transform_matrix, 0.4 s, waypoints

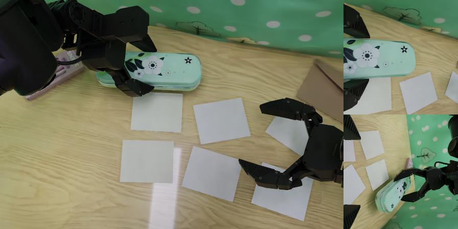R 335 -107 105, 25 87 -42, 96 -29 -5, 108. L 462 88 56, 15 -48 -86, -99 -6 -14, 76. Camera 150 3 766, 29 4 -96, 12 -99 0
right matrix: 0.165 0.955 0.246 0.335 0.391 -0.292 0.873 -0.107 0.905 -0.047 -0.422 0.105; gripper: 0.108
left matrix: -0.015 -0.989 0.148 0.462 -0.873 -0.059 -0.485 0.088 0.488 -0.136 -0.862 0.056; gripper: 0.076

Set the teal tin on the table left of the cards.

right matrix: 0.075 0.993 0.091 0.323 0.382 -0.113 0.917 -0.051 0.921 -0.034 -0.388 0.087
left matrix: 0.025 -0.985 0.170 0.404 -0.869 -0.105 -0.484 0.136 0.495 -0.135 -0.858 0.078; gripper: 0.035
